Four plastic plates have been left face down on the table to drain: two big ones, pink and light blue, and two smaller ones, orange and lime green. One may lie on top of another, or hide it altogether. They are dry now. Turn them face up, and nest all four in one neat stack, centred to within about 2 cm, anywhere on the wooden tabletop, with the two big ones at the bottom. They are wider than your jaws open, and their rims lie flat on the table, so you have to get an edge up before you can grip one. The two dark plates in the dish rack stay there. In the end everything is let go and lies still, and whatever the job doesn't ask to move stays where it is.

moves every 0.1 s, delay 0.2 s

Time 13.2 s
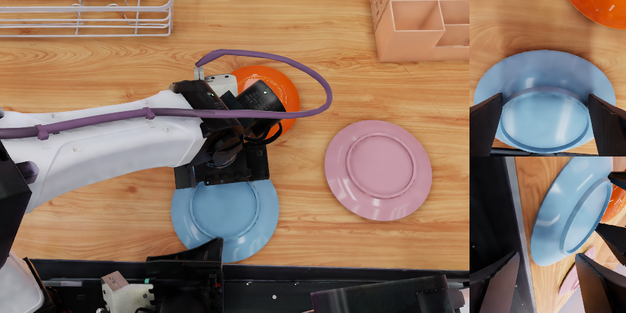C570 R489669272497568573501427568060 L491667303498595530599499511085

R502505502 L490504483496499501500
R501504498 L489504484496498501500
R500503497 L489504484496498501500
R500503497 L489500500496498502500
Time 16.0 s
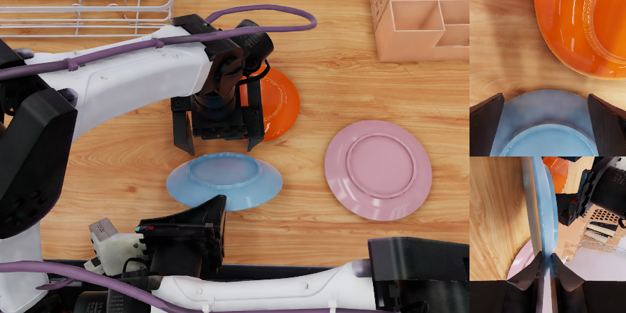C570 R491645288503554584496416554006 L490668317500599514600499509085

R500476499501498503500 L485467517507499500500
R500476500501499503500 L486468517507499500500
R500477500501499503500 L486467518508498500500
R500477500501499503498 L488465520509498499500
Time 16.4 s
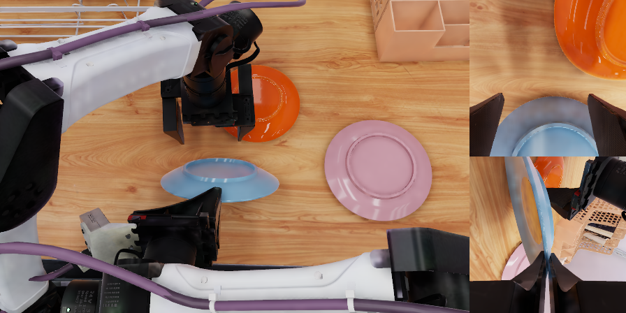C570 R490640290502555583497417556003 L486664321498599512600501508085

R499481500502499504498 L488466519509498499500
R499484502503499503498 L487466519509498499500
R499489502504500501498 L488468518509497500500
R499494502504500500498 L489470516509497500500
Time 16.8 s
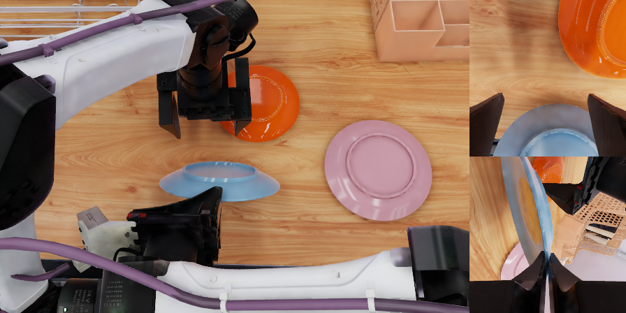C570 R490637289500558582499418558003 L485662322498599513600501507085

R499497503504500499498 L490472514509497500500
R499500503504500499498 L490473513508497500500
R500501503503500499498 L490473513508498499500
R500502502 L490473513508498500500
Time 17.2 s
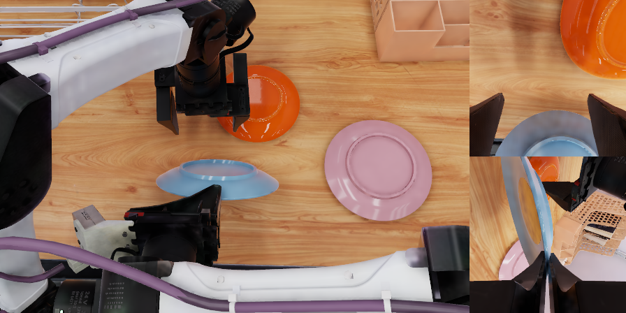C570 R490634289499557582500418557003 L484661323498599513600501508085

R500504502 L492475513508498499500
R500504501 L495482510506498499500
R500505500 L497492504503499500500
R501505500 L498501500
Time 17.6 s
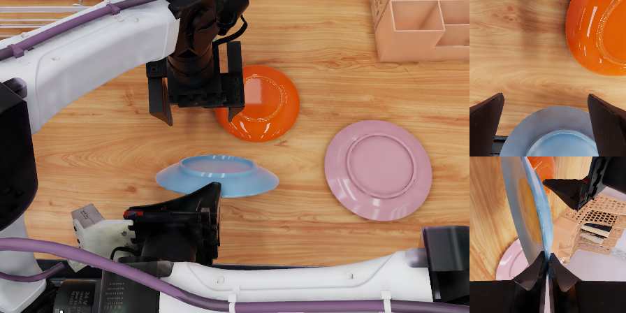C570 R490633289499555583500417555003 L482655326498598519600500509085

R501505500 L500505499
R501505500 L501505499
R501505500 L501505499
R501505500 L501504499
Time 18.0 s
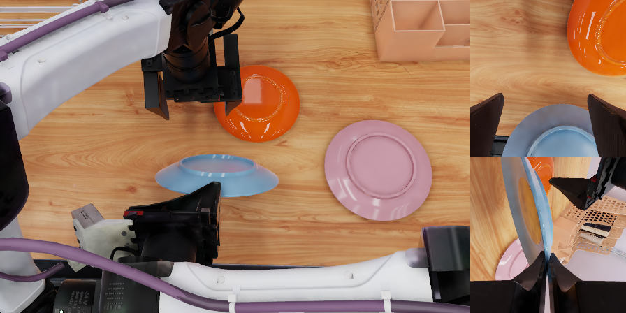C570 R490633289499555584500416555003 L481653326498598521600500510085

R500504500 L501504499
R500503500 L501504499
R499502500 L501504499
L501504499
L501504499
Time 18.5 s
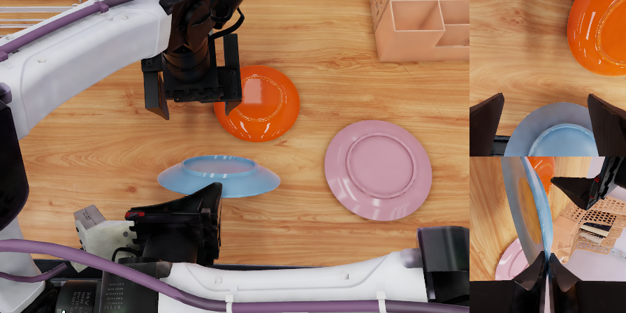C570 R490634289500555584499416555003 L481653326498598521600500510085

L501504499
R499498503497502506498 L486501498501500500500
R497495506495503511498 L471497497503500500500
R497493508493504514498 L461494495505500500500
R497489509490504518498 L455484497508500499500
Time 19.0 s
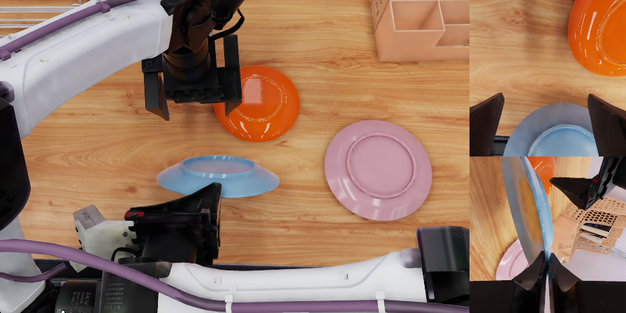C570 R490634289500555584499416555003 L481654326497598521600500510085

R497484509488505521498 L457476502511502498500
R496480508488504522498 L460478503511503498500
R494479507488504523498 L457482502510503499500
R493482506488503523498 L455486500510503500500
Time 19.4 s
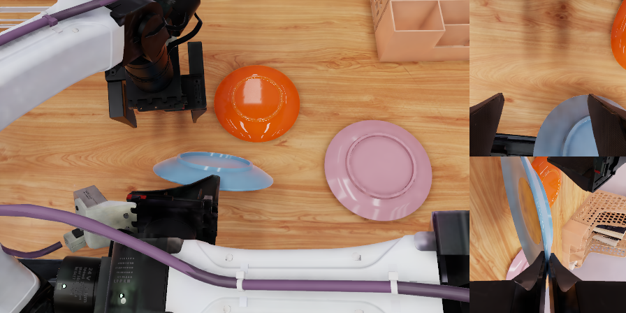C570 R489636292498558581509419558003 L468654323496598522599501511085

R493485505488503523498 L457487499509503500500
R492485505487503523498 L456485499510503500500
R491484505486503524498 L457485500510503500500
R489484504487503524498 L459486499510503500500
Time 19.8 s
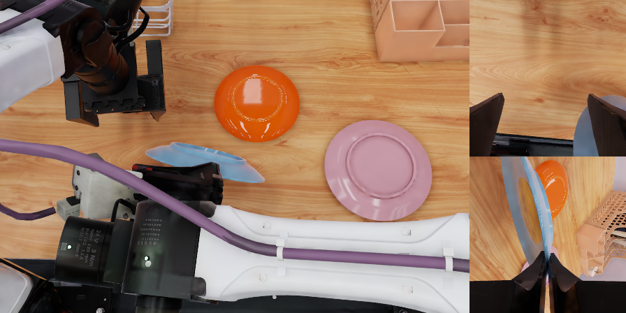C570 R489632296492564576524427564003 L455650322496596528599501512085

R489484504486503525498 L459487498509504500500
R488485504486503525498 L459487498509505499500
R487486503485503525498 L461488498509505499500
R486486504485503526498 L461488498509505499500
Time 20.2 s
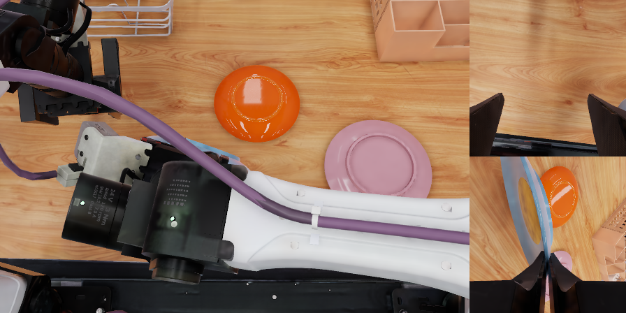C570 R488631299486570570538439569003 L439646321494593535599502513085

R485486504484503526498 L463488498509506499500
R484485503485502526498 L465489499509506499500
R482484504482502528498 L478492500507506499500
R480485505480502529498 L492495501506507498500
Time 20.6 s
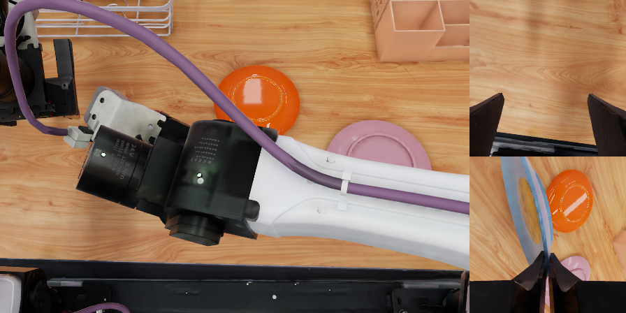C570 R488632302480576562549453573003 L424643319492591540599502514085

R479485506478502531498 L503497503504506498500
R478485507477502532498 L505498502504505498500
R476485506476502533498 L505497503504503498500
R474483505476501533498 L505497502504503498500
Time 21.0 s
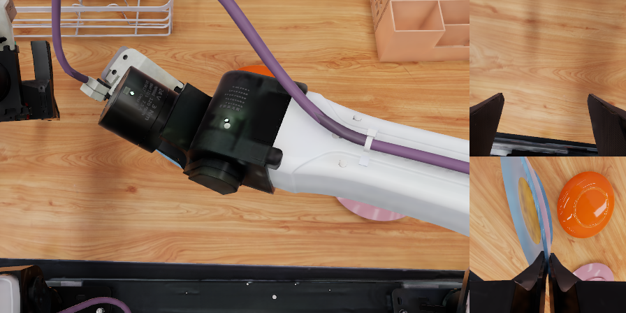C570 R487634307472582551560473576003 L420642318493590543599502512085

R472480504476501534498 L504497502504502498500
R470480504477500534498 L503498502503501499500
R470482504476500533498 L501499502
R470484504476500532498 L501500501
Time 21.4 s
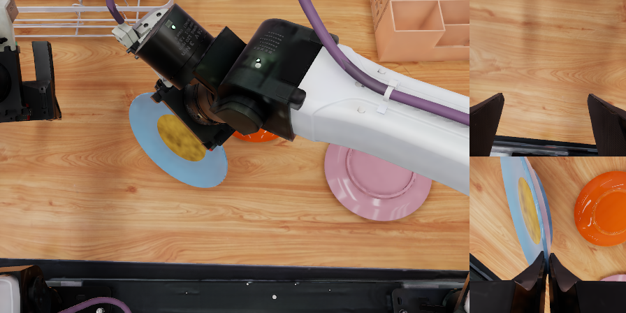C570 R486636311461585536568501573003 L420642319495589545600501509085

R470487505475501531498
R469493506474501529498
R470497505473501527498
R471498505473501526498
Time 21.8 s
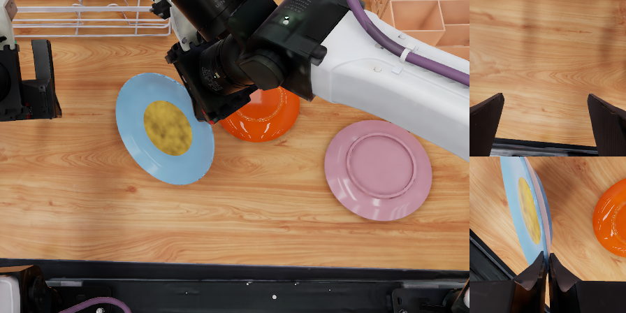C570 R483636316447581523571528564003 L421641319496588546600500509085

R472496505473502526498
R472494506473502526498
R473494507472503525498
R473495508472503523498
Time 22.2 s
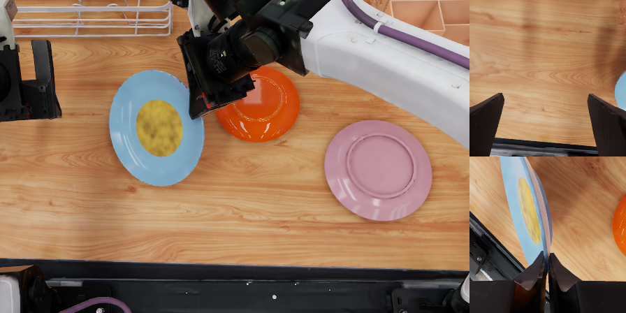C570 R480644319439579509572550548003 L421641319496588546600500509085

R474494509473503523498
R474489510474503523498
R475486509480501523498
R476484507486500521498
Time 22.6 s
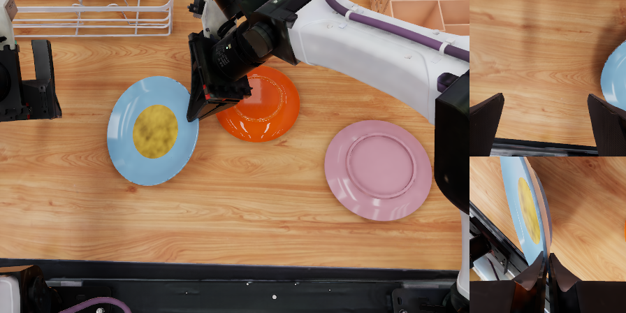C570 R478654322434575495572565524003 L421641319496588546600500509085

R478482504491498520498
R480481501495496518498
R483481499496495517498
R486484498497495515498
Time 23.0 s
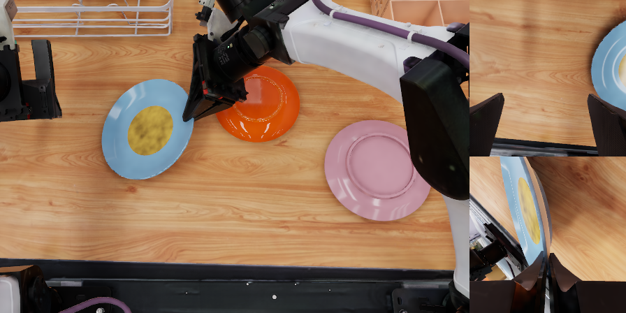C570 R476659324430571490570570510003 L421641319496588546600500509085

R488486497497495514498
R490488496497495513498
R491489495497494513498
R491490494497494513498
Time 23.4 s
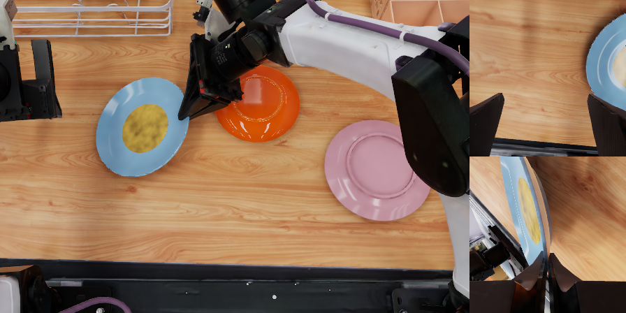C570 R474660325428568491568573510003 L421641319496588546600500509085

R491488494497494513498
R492487494497495512498
R493486495496495511498
R493485495496495510498
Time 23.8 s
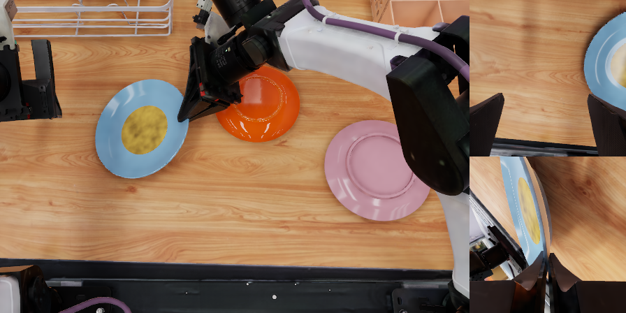C570 R473662325426567490566574510003 L421641319496588546600500509085

R493485494496495510498
R493485495496495510498
R493485495497495510498
R494485495497495509498
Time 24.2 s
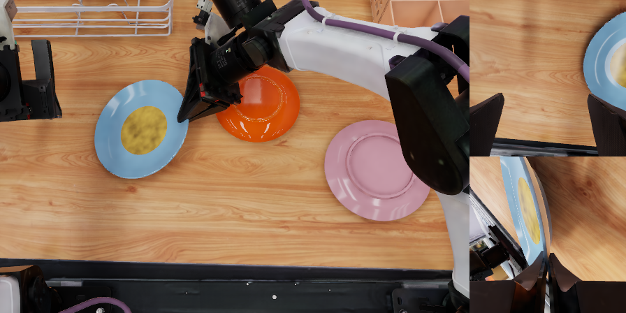C570 R473662325426566490565575510003 L421641319496589546600500509085

R495485495498496508498
R495487495498496506498
R496490496499497504498
R498492497499498503498
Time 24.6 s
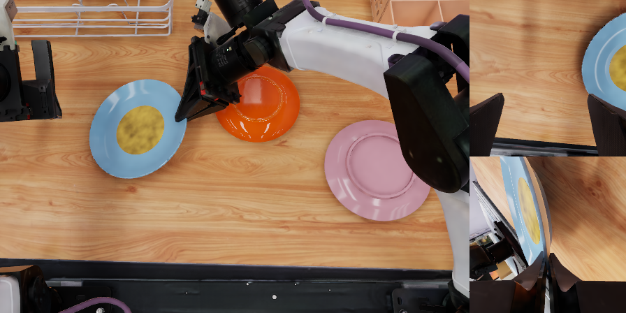C570 R472661324423562487561578510003 L421641319496589546600500509085

R498494499
R499496501
R499497502
R499497502
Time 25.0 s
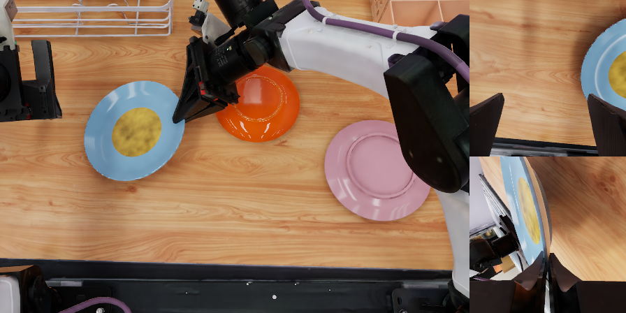C570 R472659323421559484559580509003 L421641319496589546600500509085

R499497502
R499498502
R500498502
hold
hold
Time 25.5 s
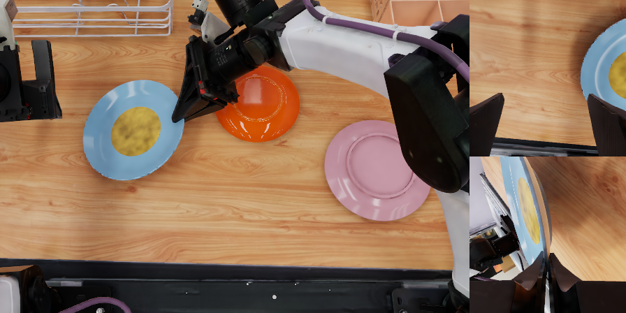C570 R471659323421559484558581510003 L421641319496589546600500509085

hold
R501504502 L513503493501506503500
R502509504 L525505485501511507500
R502511505 L529505483502513508500
R503515506 L529499484506513509495
R503520506 L527496485507511510495
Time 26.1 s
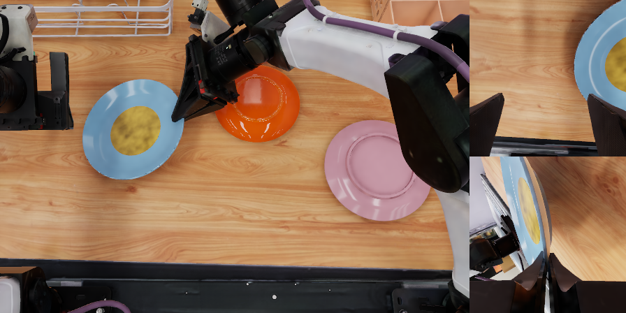C570 R471659324421559484558581510003 L427644316497590543600503501085

R502521505501499499498 L524498487507510510500
R501522503 L526499486507510510500
R501520502 L525500485507509511500
R500517501 L523499487507508510500
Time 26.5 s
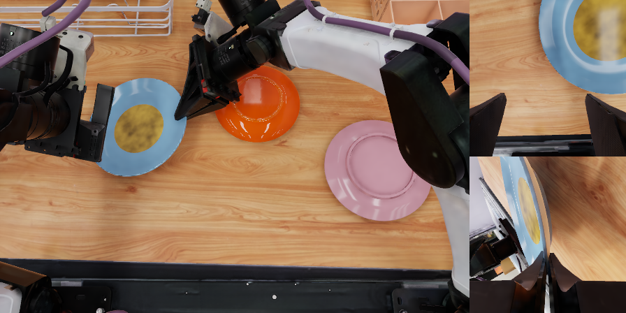C570 R472661325421559485559581509003 L438646310498589546598511483080

R500514501501499500514 L525499487507509510495
R500512500501499499514 L524500486507508511495
R500511499501499499513 L522501486506508510500
R501512499500499499511 L524504484505509511500
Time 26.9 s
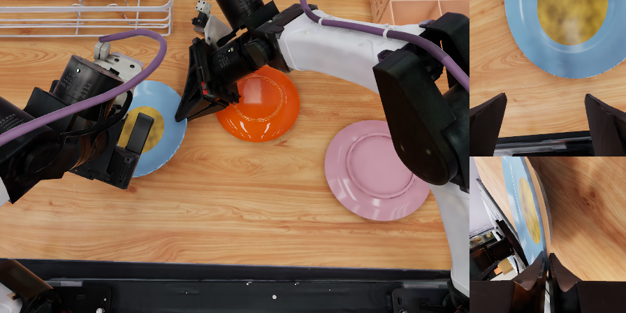C570 R472663326421559485558581509009 L449647304498587549592520468077

R502512499500499498510 L523505485505508512500
R502512498500499498507 L521504487505507511500
R506511499 L525502486506509511500
R509508499 L528498488508509509500
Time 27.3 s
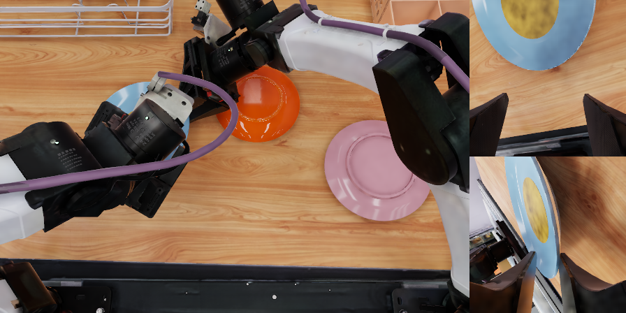C570 R472664326420559485558581510025 L460650297497586551583530454076

R510504500 L529495491508509508500
R516502500 L533494492508509507493
R521501500 L534494492508509507493
R521500497 L532493492508509507495
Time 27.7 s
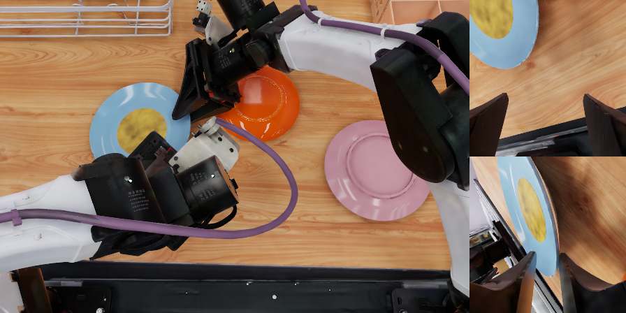C570 R473665327421559486558581511025 L469654290495585552572539442075

R526488495497499498505 L533494490507511507500
R529474493497499498505 L533494490507511508500
R528466492497499499500 L532494491507511507500
R533462490498504496505 L535495489507512508495
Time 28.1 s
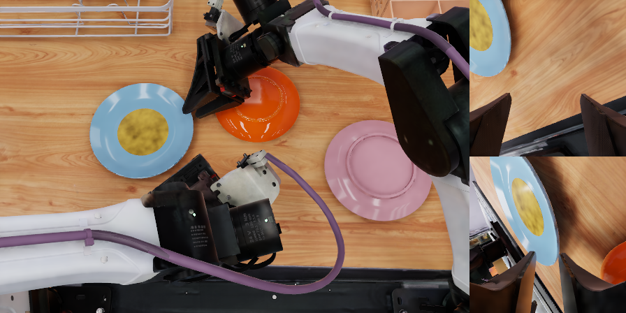C570 R476666330420559487558581511026 L479655286496584555561545435069

R537465488498509493505 L535496488507513508495
R536475484497511490500 L532494490507512508500
R539483485495515487505 L534495489507513509500
R541488488494518484505 L534495489507515510500
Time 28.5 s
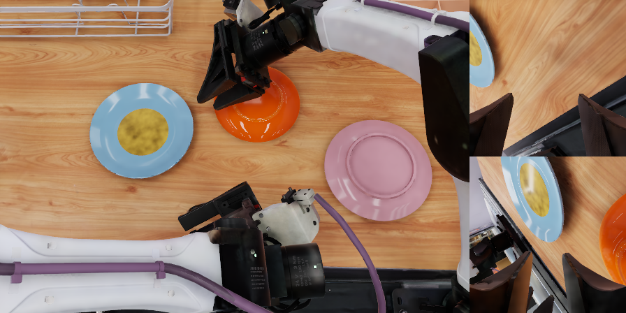C570 R484658330421560488559580509033 L490657280497582557548551429065

R539494489493517484500 L532494491507514509500
R542493489493519484505 L533495489507515510500
R543493489494520484505 L534494489507516511500
R541496487494518484500 L532493491507515510500
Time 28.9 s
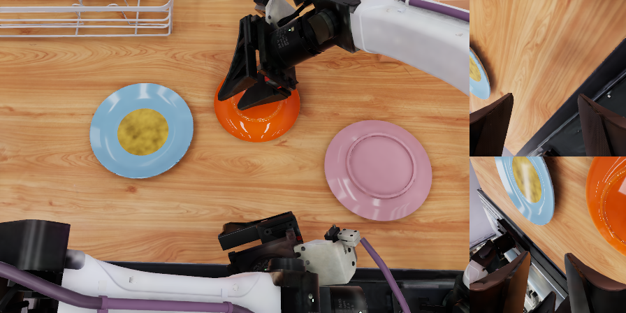C570 R494652328426567497567574499038 L502660273499581559531557424065

R542496487494519484505 L534495489507516511493
R543498488494520483500 L533495488507517512493
R542502486493519484500 L532494490507516511495
R548504486492521482505 L520492496506511508500
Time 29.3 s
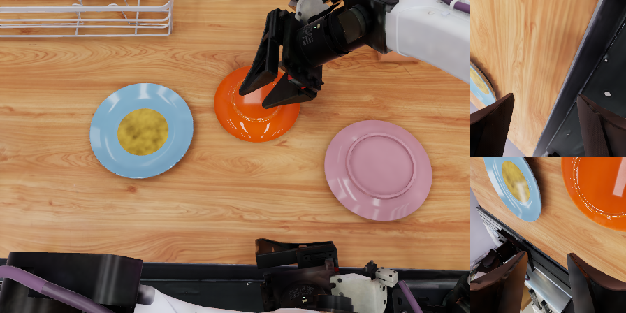C570 R504648328433574506573567488045 L513663267501579561515560421061

R552504485492523481505 L507489503505507506500
R558507483491525479508 L501486508505503504500
R561508481491527478505 L501486509505502502500
R561509481491527478508 L503487508505501501500
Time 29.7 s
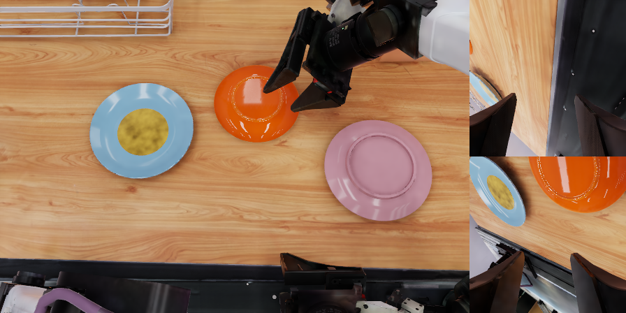C570 R515647327444581514577558473051 L519664263502579562502562421058

R562511480491527477505 L503488508504501500500
R563513480490527477508 L503489507504501500500
R564513479490528477505 L501493506
R564514478490528477508 L500495504
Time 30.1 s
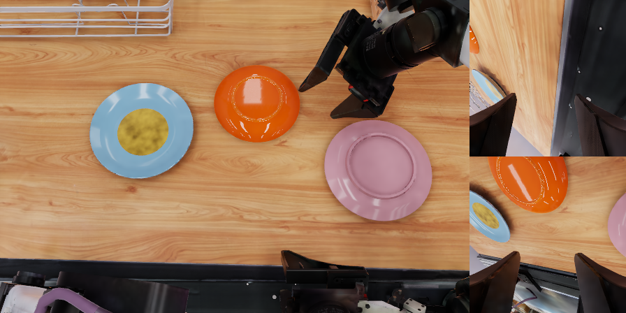C570 R527646325458588521577547457059 L519663264502578563500563422058

R564515476490528477505 L501497502
R564516476490528477507
R564518475490527477505
R550516477492521481500
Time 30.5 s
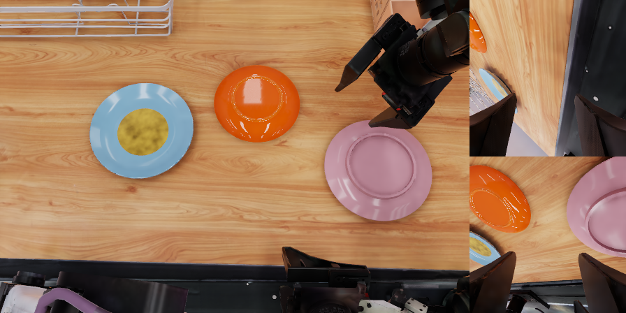C570 R542647324478594524571533438067 L519661265502576565499565424058

R549518477492520481505
R551518477492521481500
R545516479493518483500
R547517478493519482505
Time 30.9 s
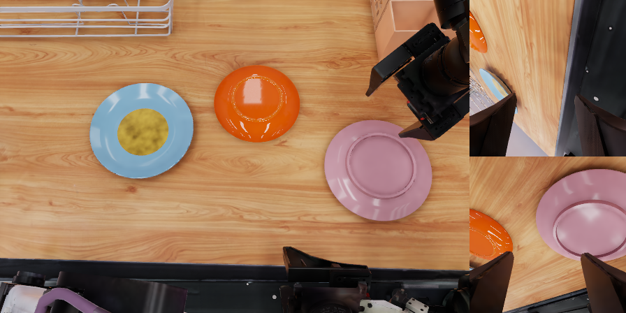C570 R556650322497597522560520422074 L519661265502576565499565424058

R543516477493517483505
R544517477493518483500
R537513479494514485500
R533512480494513486505
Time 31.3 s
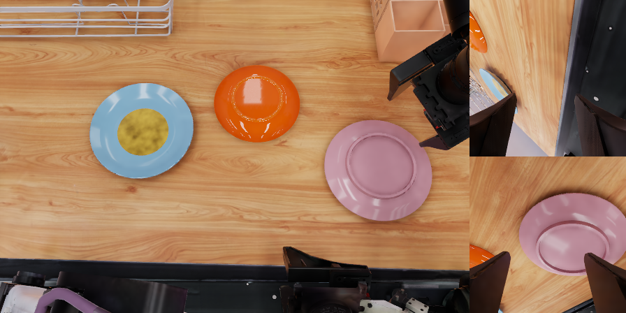C570 R564654321508598519551513415079 L519661265502576565499565424058

R529511480494511487505
R529512479494511487500
R529512479493510488500
R526511479493509488500
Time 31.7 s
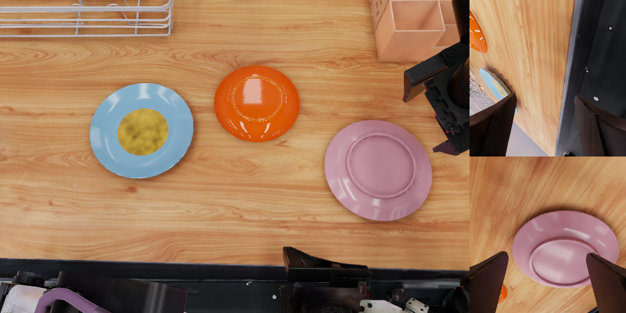C570 R571656320517597517542508409084 L519661265502576565499565424058

R525511481494509489500
R524512480493509489500
R524513479493508489500
R522511480493507490500
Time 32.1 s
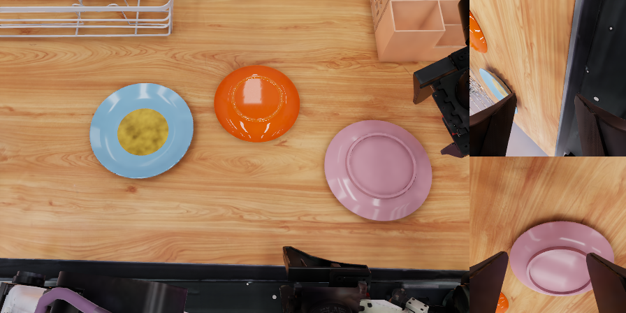C570 R574657320521596515537507407084 L519661265502576565499565424058

R519511481493506490500
R517510482494505491500
R515510482494504492500
R514509482494504492500
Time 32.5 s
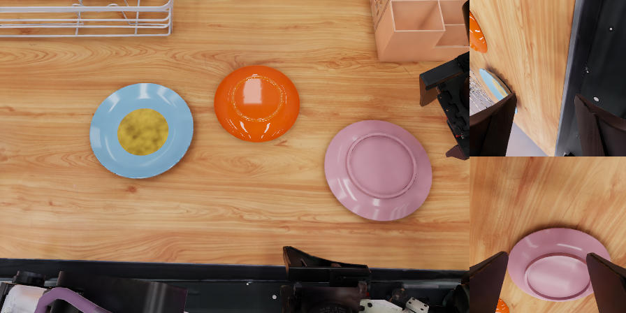C570 R577657319525596514533505406084 L519661265502576565499565424058

R514509482494504492500
R513507484494503493500
R510503488496502494500
R507501492497501496500
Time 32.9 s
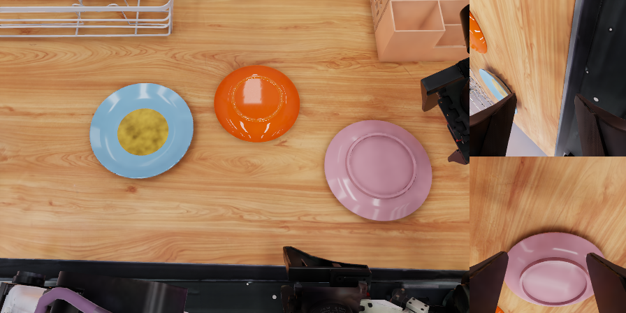C570 R579659317528595511532502405084 L519661265502576565499565424058

R503500495498501498500
R501500497
hold
hold
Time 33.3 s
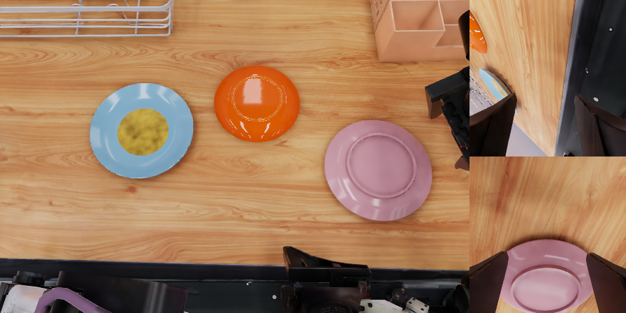C570 R581660314532594508530498405084 L519661265502576565499565424058

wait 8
R498512502
R497524503500499501500 L500499501
R497534504
R496538507501498501500
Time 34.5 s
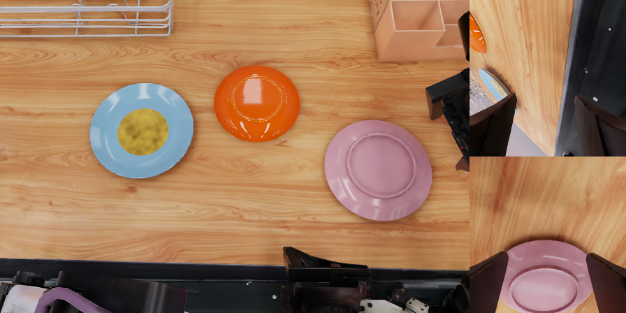C570 R581660314533594508530497405084 L519661265502576565499565424058

R496532510503498501500
R495525512505498501500
R494515512505498501500
R492508510504498501500
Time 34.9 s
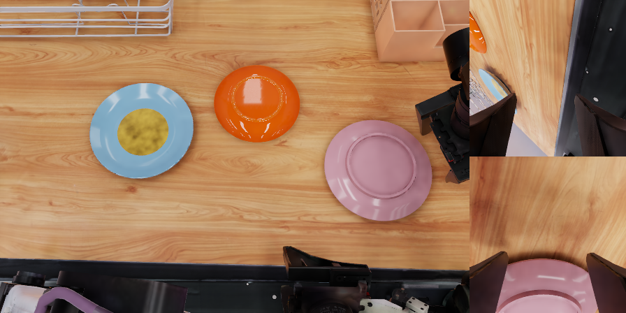C570 R581670312533594504530493405084 L519661265502576565499565424058

R491502507503499501500
R488500504
R486499501
R484498500
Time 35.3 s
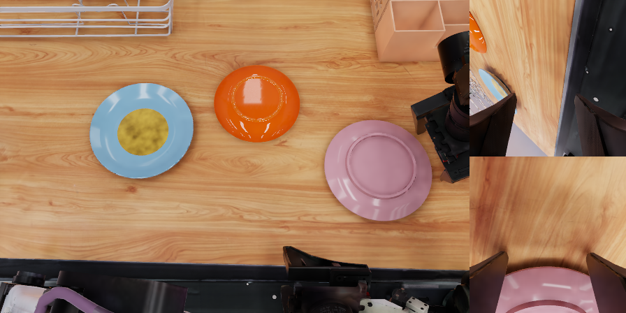C570 R581674314533594507530496405084 L519661265502576565499565424058

R475498499501497501500
R468498500501495501500
R458498501501492500500
R453498503501490501500
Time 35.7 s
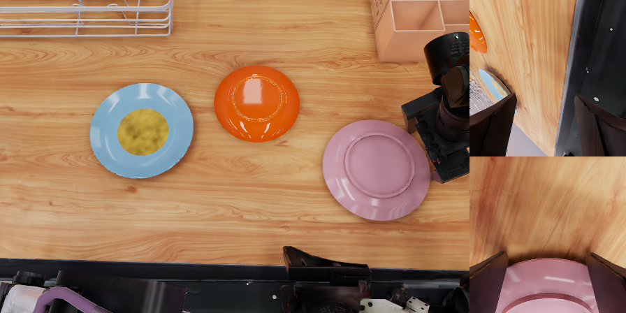C570 R576674314532594509533497405084 L519661265502576565499565424058

R461498504500492501500
R460497507501490501500
R458498507500487501500
R460497507501487501500
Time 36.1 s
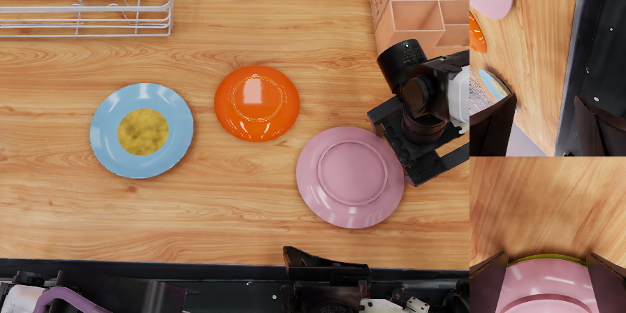C570 R565674313531594512542497409084 L519661265502576565499565424058

R456498506500483502500
R455498505500481502500
R463498505500484503500
R458498504499480503500
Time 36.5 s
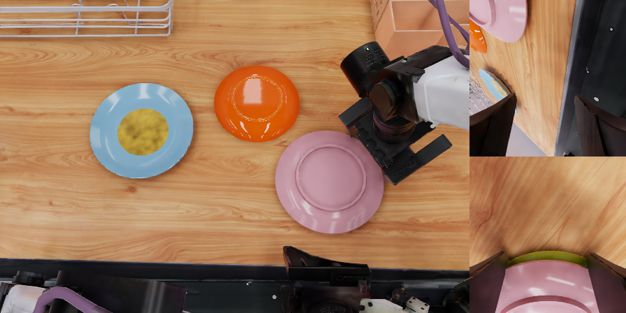C570 R555674313530594516553497415084 L519661265502576565499565424058

R457498504499478503500
R463498504499481503500
R461499502500480504500
R465499501500481504500
